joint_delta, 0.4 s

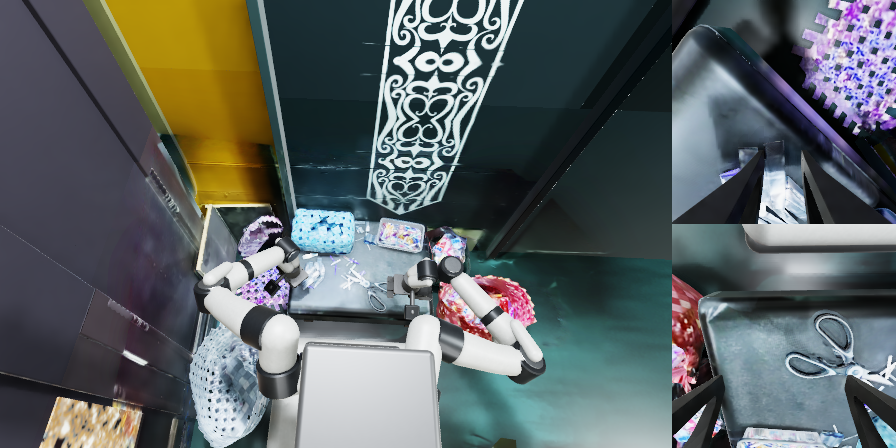R joints -4 74 -7 -141 -23 -51 -92, 300 -177 139, -3 3 -100, 0 100 3, 89. L joints -50 46 -70 -96 -120 -66 0, 369 204 32, -1 1 -100, 68 74 0, 27. Camera -149 21 1340, 51 3 -86, 6 -100 0

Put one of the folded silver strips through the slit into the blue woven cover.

R500500500500500500500499 L498501502496503506498499
